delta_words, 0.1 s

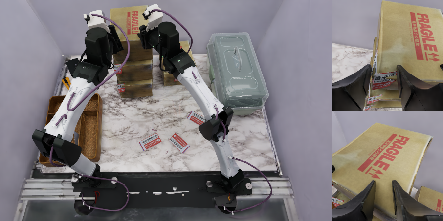R -91 588 656, -58 3 81, 81 -3 58, 25. L -215 590 622, -9 17 98, 98 -18 12, 40. Camera 982, 1 89 46, 100 -1 0

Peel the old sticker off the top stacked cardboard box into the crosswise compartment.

R left 1 down 10 tipnear 1 tipright 1 open 1 L left 17 up 7 near 18 tipaway 0 close 9
